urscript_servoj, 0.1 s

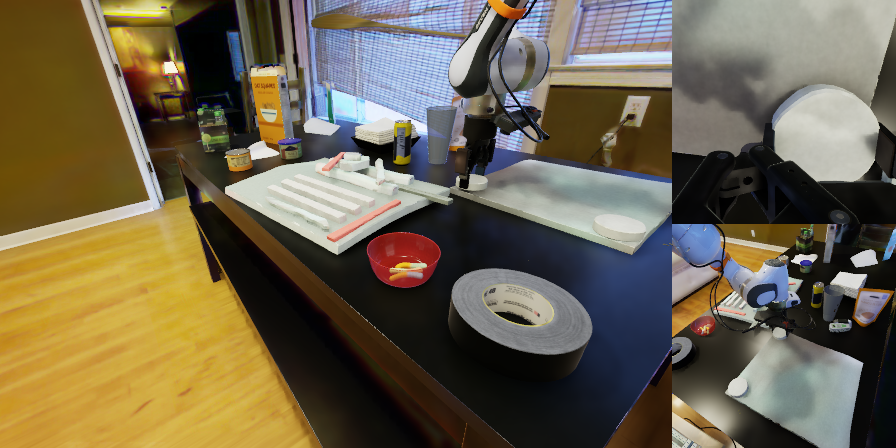R joints -17 44 -6 -103 8 148 -30, 593 -246 33, 0 0 -100, -4 100 0, 70. Camera 180 503 337, 71 -53 -46, -62 -78 -6
servoj([-0.2937, 0.7758, -0.1074, -1.8006, 0.1440, 2.5855, -0.5254])
rq_move(55)

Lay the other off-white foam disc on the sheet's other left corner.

servoj([-0.2937, 0.7772, -0.1074, -1.7993, 0.1440, 2.5855, -0.5254])
rq_move(0)
